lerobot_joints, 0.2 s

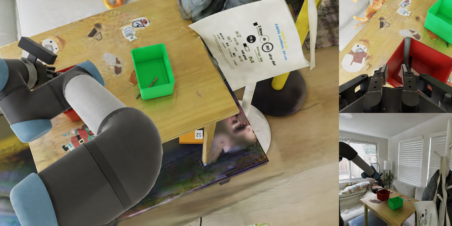R joints -160 -72 112 -149 -118 63, 552 220 677, 43 -35 -84, -72 -69 -8, 25. Camera -111 68 1744, 40 -10 -91, -25 -97 0
{"j1.pos": -160.0, "j2.pos": -72.2, "j3.pos": 112.2, "j4.pos": -148.6, "j5.pos": -118.1, "j6.pos": 62.6, "grip.pos": 30}

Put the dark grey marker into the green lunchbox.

{"j1.pos": -155.0, "j2.pos": -66.2, "j3.pos": 111.2, "j4.pos": -154.4, "j5.pos": -131.0, "j6.pos": 64.8, "grip.pos": 30}
